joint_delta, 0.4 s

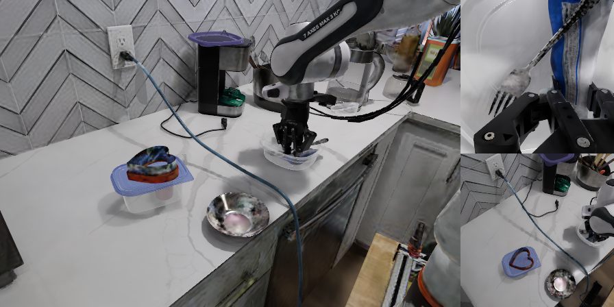R joints -22 -3 -2 -135 4 122 -101, 410 -173 22, -16 10 -98, -95 26 18, 28. Camera 143 513 470, 48 -70 -53, -80 -60 5

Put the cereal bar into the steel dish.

R484500440544666390317472
